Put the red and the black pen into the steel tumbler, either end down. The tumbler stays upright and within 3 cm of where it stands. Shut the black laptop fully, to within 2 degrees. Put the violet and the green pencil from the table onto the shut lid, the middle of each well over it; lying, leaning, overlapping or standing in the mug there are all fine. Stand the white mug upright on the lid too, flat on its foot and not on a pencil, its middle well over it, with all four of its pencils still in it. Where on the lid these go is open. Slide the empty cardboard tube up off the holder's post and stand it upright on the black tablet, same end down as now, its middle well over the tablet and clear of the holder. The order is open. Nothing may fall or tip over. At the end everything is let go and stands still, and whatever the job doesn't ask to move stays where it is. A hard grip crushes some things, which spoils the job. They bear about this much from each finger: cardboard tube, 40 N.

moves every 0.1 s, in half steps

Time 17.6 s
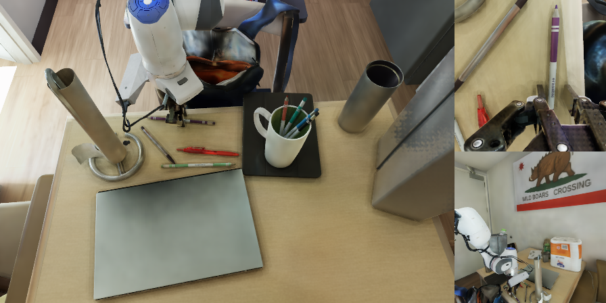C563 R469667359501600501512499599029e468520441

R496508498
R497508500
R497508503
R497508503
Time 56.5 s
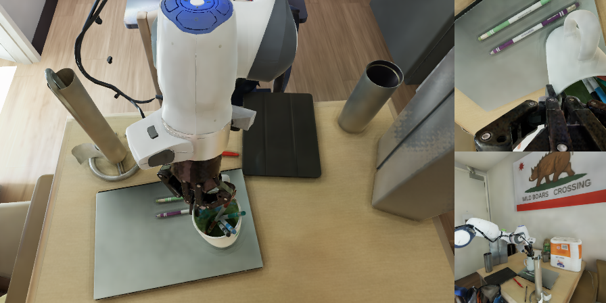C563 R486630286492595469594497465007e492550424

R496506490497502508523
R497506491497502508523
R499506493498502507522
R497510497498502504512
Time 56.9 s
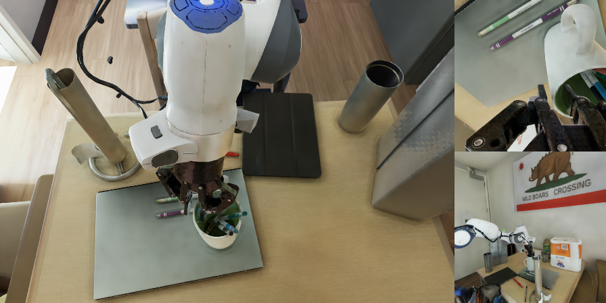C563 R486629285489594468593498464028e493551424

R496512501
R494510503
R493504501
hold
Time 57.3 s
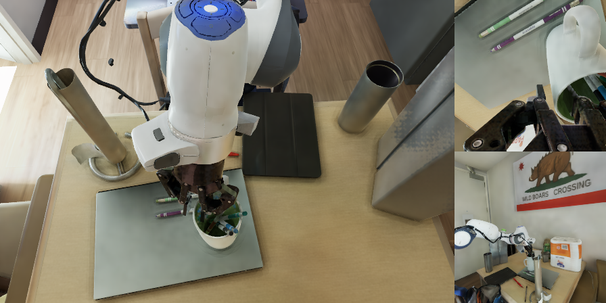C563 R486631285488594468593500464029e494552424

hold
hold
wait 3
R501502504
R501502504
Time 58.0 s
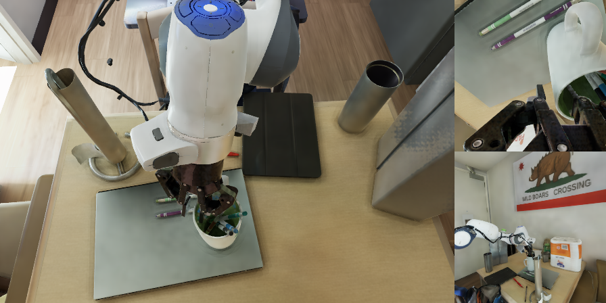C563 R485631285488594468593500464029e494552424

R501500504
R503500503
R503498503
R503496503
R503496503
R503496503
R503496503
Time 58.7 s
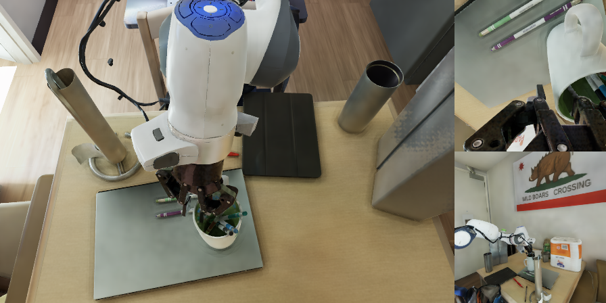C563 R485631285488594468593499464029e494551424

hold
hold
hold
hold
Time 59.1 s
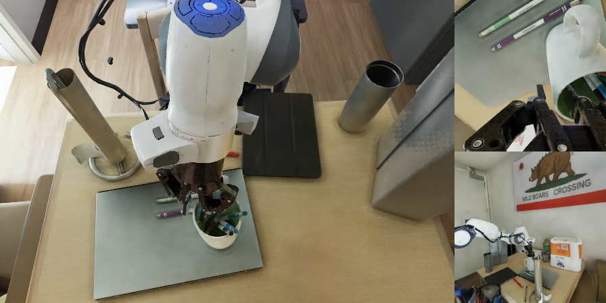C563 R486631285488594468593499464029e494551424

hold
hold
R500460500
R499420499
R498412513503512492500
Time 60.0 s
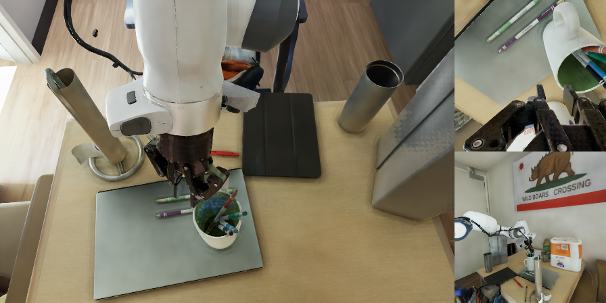C563 R483618290493595470586490449029e492539427

R494542602511542459500
R494542605508544459500
R494538607507544461500
R492534609507546461500
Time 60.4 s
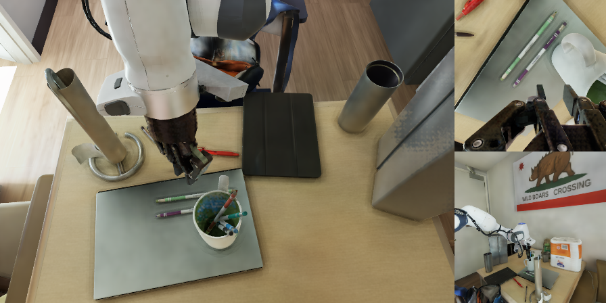C563 R482626303505597475571479432029e488528432

R491530607507546461500
R488528607507546461500
R487528603505546462500
R484528600505548462500
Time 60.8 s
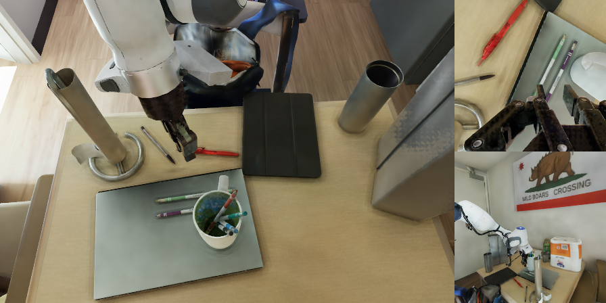C563 R480632318517596476550471419029e485519438

R483526596504548461500
R479526591504548461500
R475524587504548463500
R472524581504546463500
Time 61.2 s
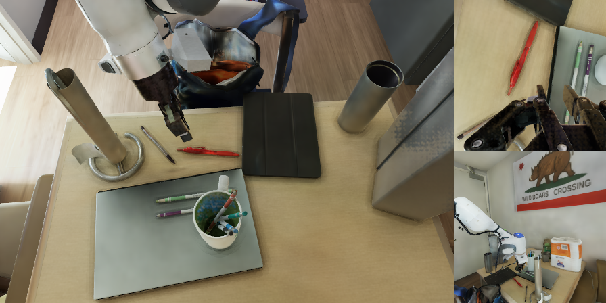C563 R478638332529592475524468408029e480514443

R471524577503546465500
R468522571503546465500
R464522567503546465500
R460522560500546465500
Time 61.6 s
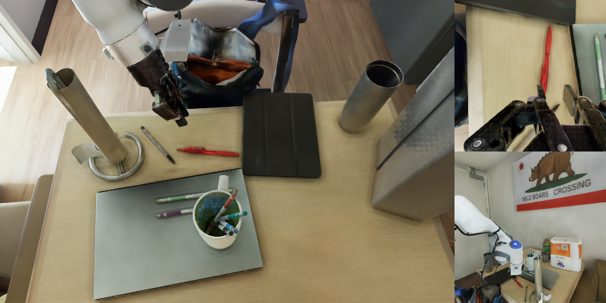C563 R475643344539588471497470405029e474510447

R454520554500546465500
R449520545500546465500
R445518538501546466500
R440514521501546463500
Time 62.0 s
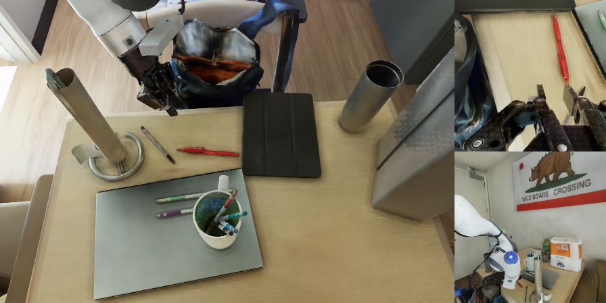C563 R469648354544582465472475407029e468510450

R435510509500546462500
R421506486500546462500
R413508469498544463500
R429508462498536469500
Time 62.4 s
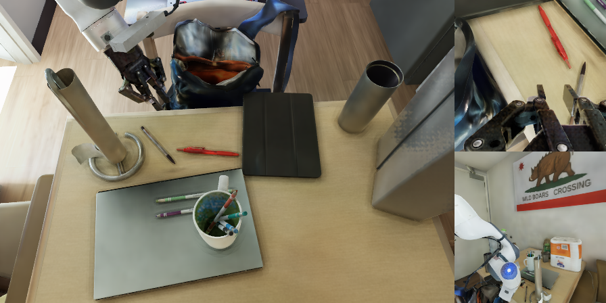C563 R460649358549576458451483414029e462511452

R431516453500536470500
R437520447498534472500
R439524447498534472500
R446520452498526477500
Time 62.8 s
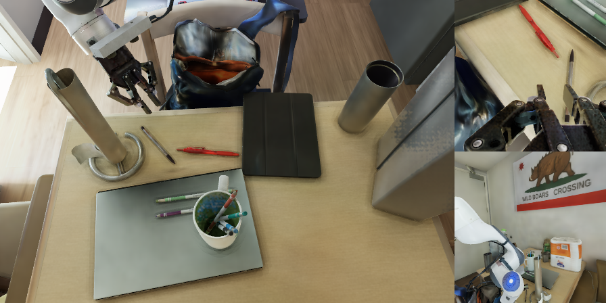C563 R454651356551572452439491421029e458514451

R453524456498524480500
R460524458496524481500
R464524459496524481500
R466526464496522484500
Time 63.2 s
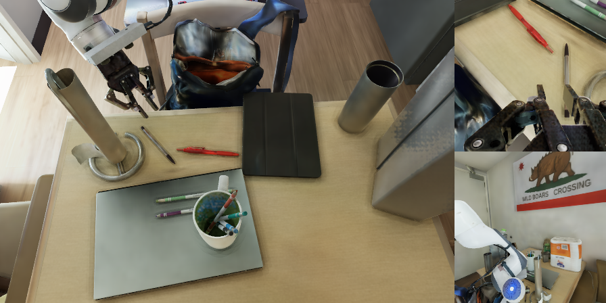C563 R452654355551570450433495426029e455517450

R466524464496520484500
R464522462496520484500
R464522462496520484500
R466518464495518486500
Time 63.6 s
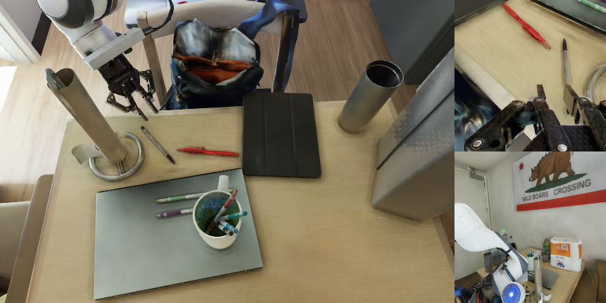C563 R451657355551568448429499429029e454519449

R467512465495516489500
R469508464493514490500
R470504465493512493500
R471502464493510493500
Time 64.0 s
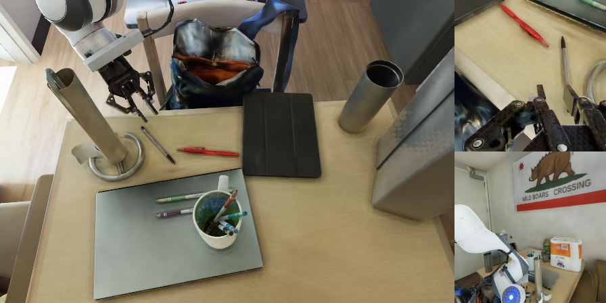C563 R451658355551568447428500430029e453520448

R471502467493510493500
R473504471495508494500
R478504480496506496500
R485504487
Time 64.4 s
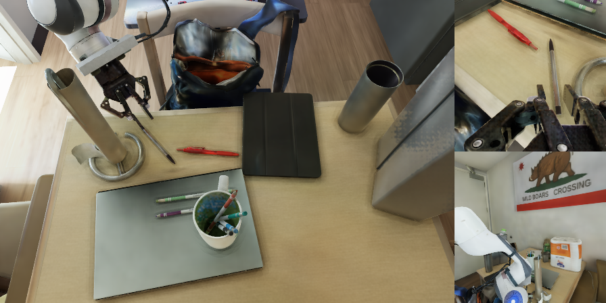C563 R448658351551564443425501434029e451523447

R495500494
hold
R504496502
R504496502
R504498504
R504498504
R504498504
R503498503
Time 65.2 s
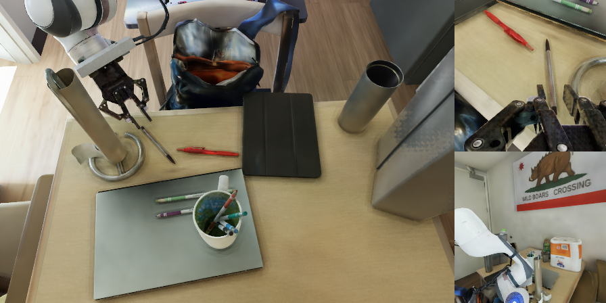C563 R447658350551564442425501434029e451524447

R503498503
R501498504
R498498504
R498496504
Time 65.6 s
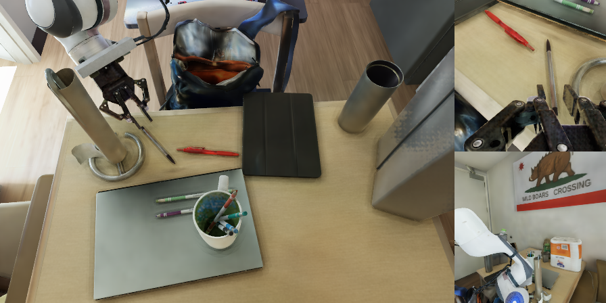C563 R447659350551564443425501434029e451524447

R498496504
R501496504
R501498504
R501500504
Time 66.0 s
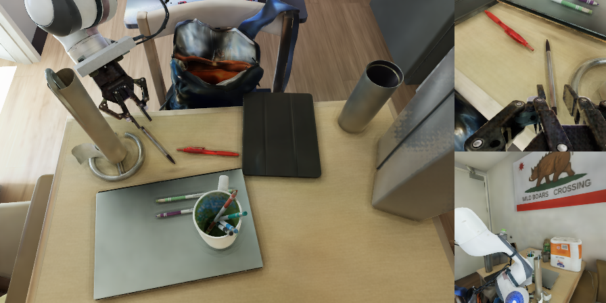C563 R447658350551564443425501434029e451523447

hold
hold
hold
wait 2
R500512494500498500495
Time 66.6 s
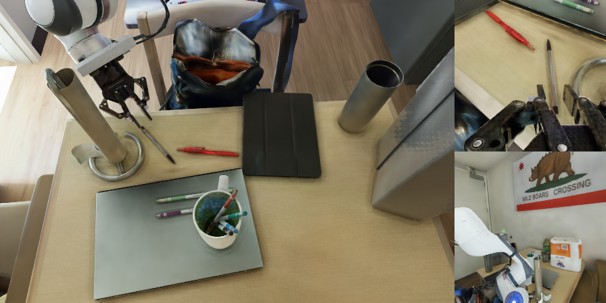C563 R447658351551564443425501434029e451523447

R502522490500498500495
R502528487
R502534484500496500500
R498538483
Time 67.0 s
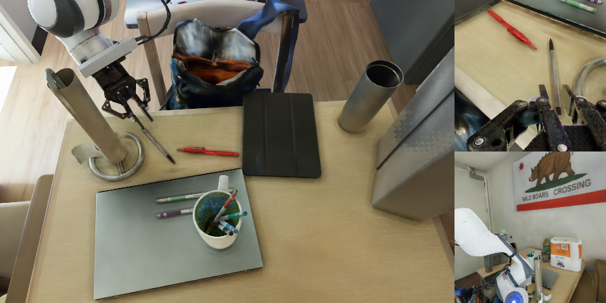C563 R448659351552564443425501433024e452523447

R495540483
R492540483
R492540483
R492536483
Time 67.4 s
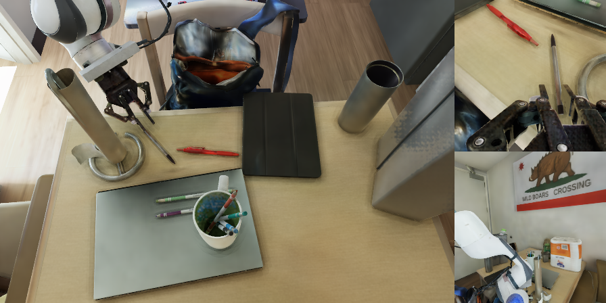C563 R449662351552564444426502433024e451526445

R492530483
R492524483
R492520483
R492518486
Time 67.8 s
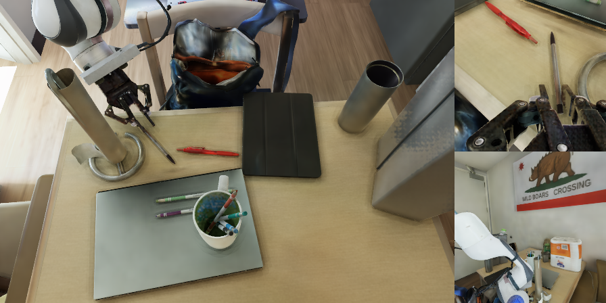C563 R448664350552564444426501433024e450527445

R493518487
R496516493
R499510496
hold
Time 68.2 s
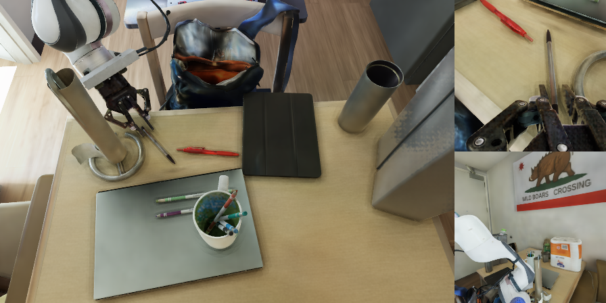C563 R448665348552564443426501433024e450530444

hold
R501502504
R501502504
R501502504
R501502504
R501502504
R501502504
R501502504
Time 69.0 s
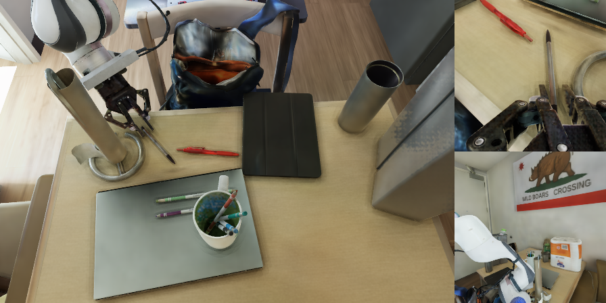C563 R448665348552564443426500432024e450530444

R501502504
R501502504501500501475
R501502504501500501475
R503502506501500501479
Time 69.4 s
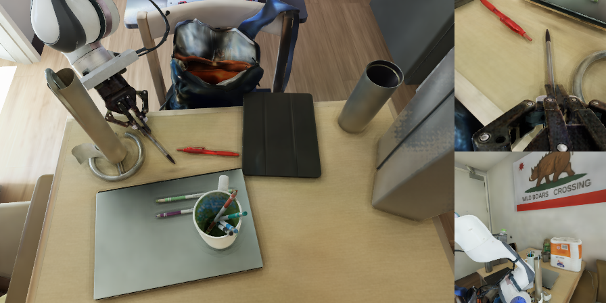C563 R447665348552564444426500432009e450530444

R504502504501500499489
R504502504501500499493
R504502504501500499493
R504502504501500499493
R504502504
R504502504
R504502504
R504502504
R504472504
R504442504
R504412504
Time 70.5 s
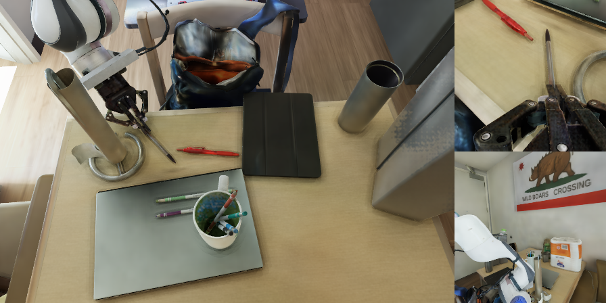C563 R447665348552565444427500432007e450529444

R503384503
R504394502
R506416503
R508442506
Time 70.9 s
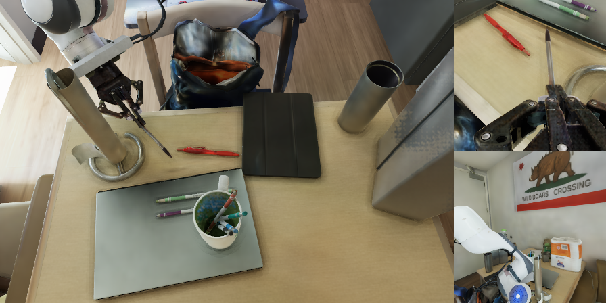C563 R447655348551565444427500432007e452522447

R507462507
R505470506
R506470503
R503470500
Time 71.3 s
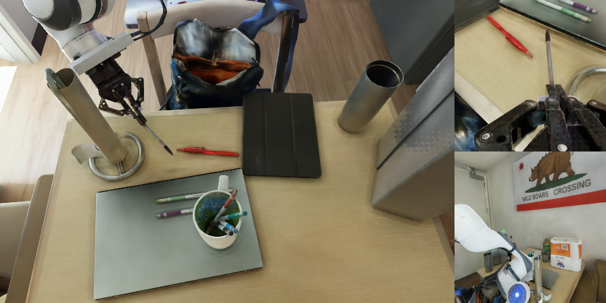C563 R448654349552565445427501432007e453521448

R500474500
R499484501
R499494501
hold
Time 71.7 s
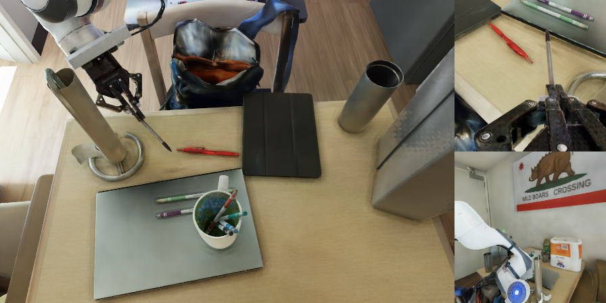C563 R448650349552564444427501432007e454519449

R500506500
R500506497
R500504497
R499504496
R499504496
R499504496
R499504496
R499504496
R527490499498490507493
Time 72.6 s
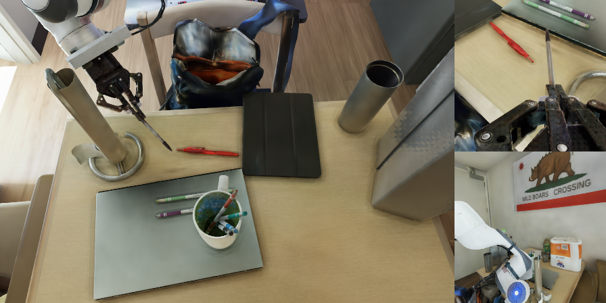C563 R448650349553564444427501432007e454518449

R552478503498480513493
R568468508497474517493
R579456514498468521493
R583450521496464525493
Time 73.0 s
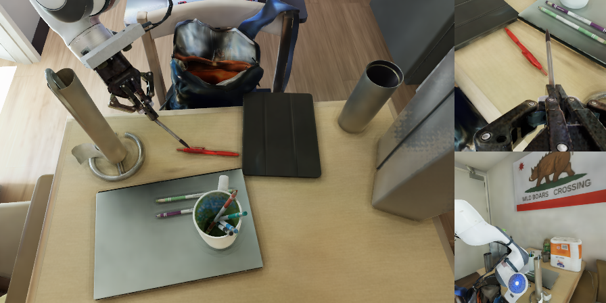C563 R458647348556566450435497424007e458516449

R573452525496466525493
R574450529495466527493
R575452531496466528493
R568456529496468525493
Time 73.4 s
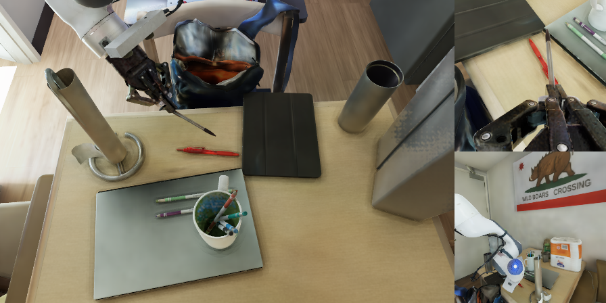C563 R470641350557571459450490414007e466510451

R571454529495468527493
R574454529495466527493
R567456528496468525493
R571454526496468525493
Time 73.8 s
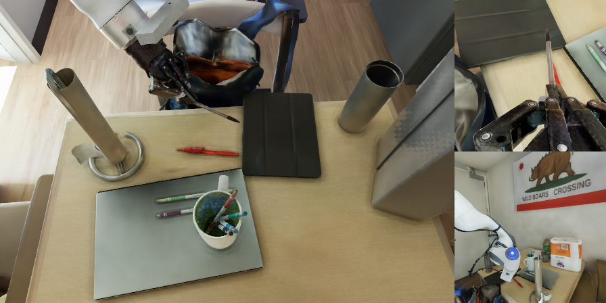C563 R482635352557575467467485407007e472505454

R573452525496468525493
R567456522496472525493
R570454522496470525493
R573454522495470527493
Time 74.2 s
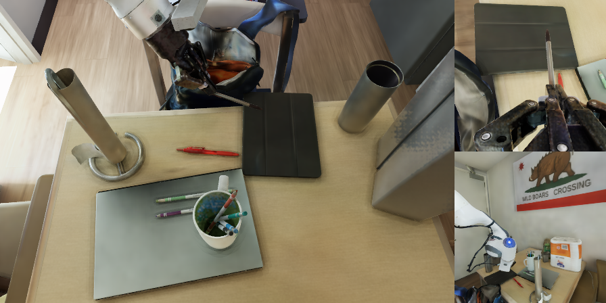C563 R494629354554580476484481403007e478501457

R566456520496472525493
R569454521496470525493
R572452521494470525493
R564456519494472522493
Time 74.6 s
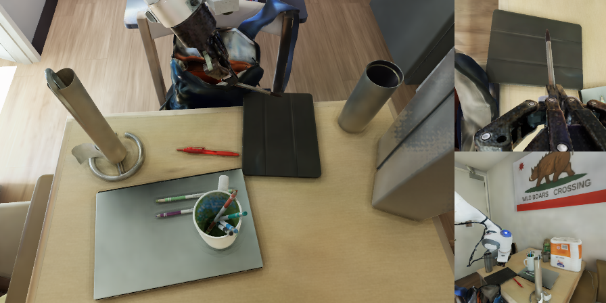C563 R506623356549585483503479402007e484498461

R569454518494470522493
R569454518492468524493
R562458516494470522493
R566454515492468521493
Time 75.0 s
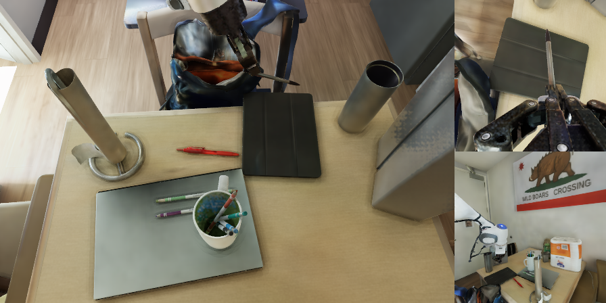C563 R515619358544589488518478404007e488496464

R570452514492464521493
R559458510492470518493
R565454508491466517493
R569450506490462518493
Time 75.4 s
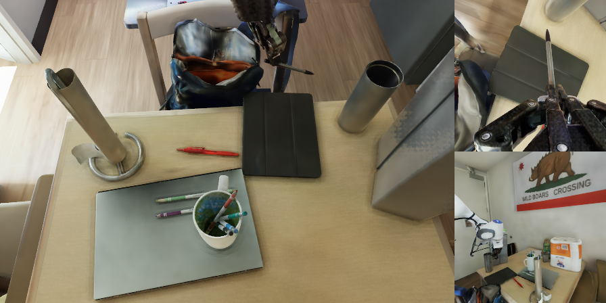C563 R527613360536593492539477411007e491494467

R554458505491470514493
R559454502490466515493
R565454502488460517493
R572450501487454518493
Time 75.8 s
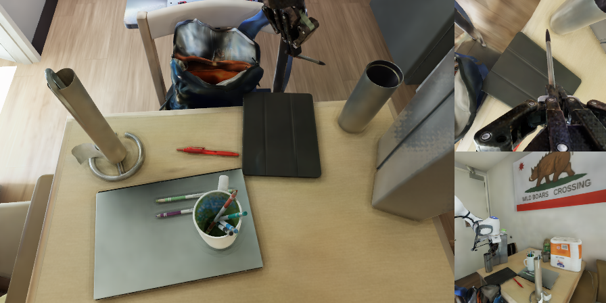C563 R536608361530595494555477420007e494494469

R579448500484450518493
R578448498483446516493
R574448497481444515493
R568452496481442512493
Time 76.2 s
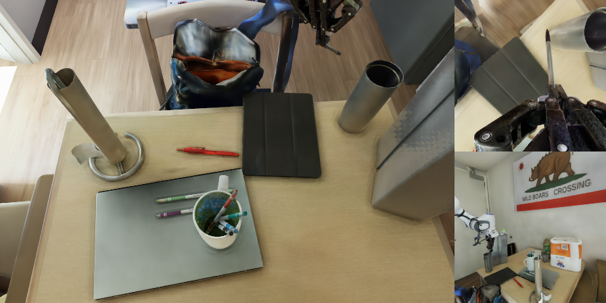C563 R547603362525597493572477435007e497493470

R564454495481442512493
R560456493480442511493
R560456493478442512493
R558458492478442509493
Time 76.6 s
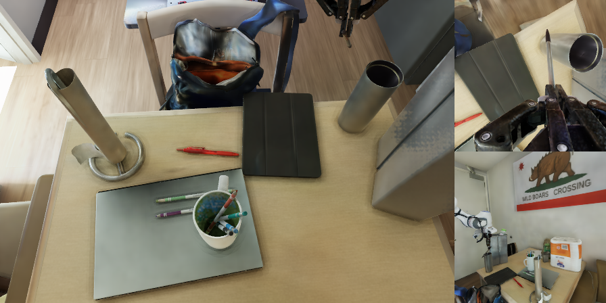C563 R556598362522597491588476458007e499493471

R555460492478442509493
R554462490477442508493
R551462487476442506493
R550464486474442505493
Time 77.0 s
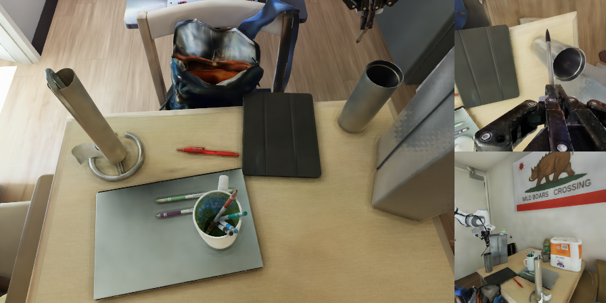C563 R565594362521597488597477488007e500493471

R550464483473442503493
R549466482473442503493
R549468482473440501493
R546468482473440501493
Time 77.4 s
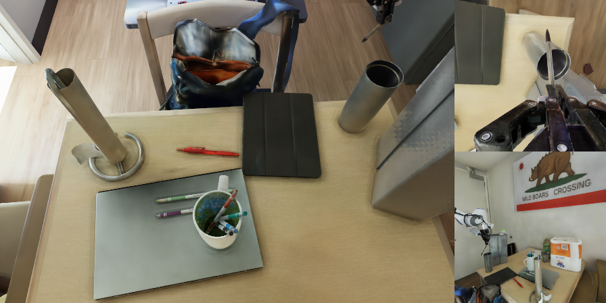C563 R570591362524596485597478512007e501493472

R544470480473442498493
R544470480472442496493
R545470477473442495493
R543472479476442492493
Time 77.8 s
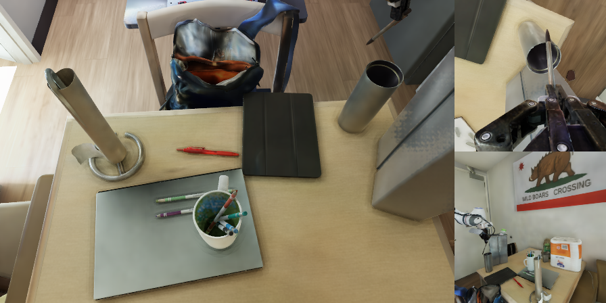C563 R575588361528594481588483544007e501493472

R542474477476444489493
R540474476476444489493
R539476474475444488493
R539478474475442488493
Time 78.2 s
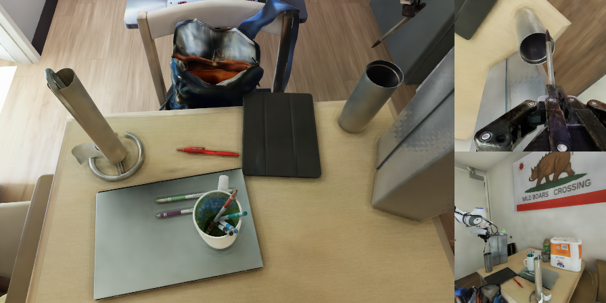C563 R579586360535592481573486567007e501493471

R538478473475442488493
R536478471476444487493
R535478470476444487493
R531480471481460488493
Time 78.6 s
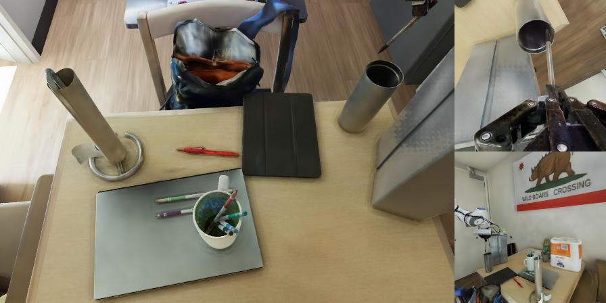C563 R582584358543589484553490584007e500494469

R529480473482458487493
R531480474481454485493
R526480478485464487493
R523480478483460488493
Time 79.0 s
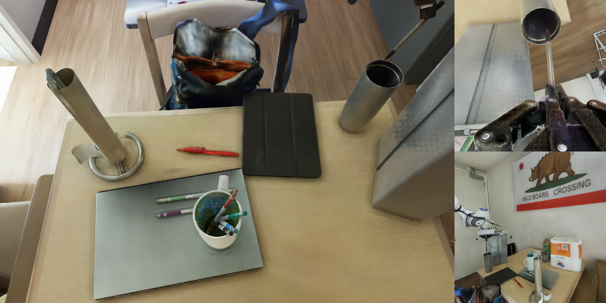C563 R584584357549586486536495593007e499495466

R526478478482454487493
R525476482486464488493
R520478484490476490493
R516480485495486491493
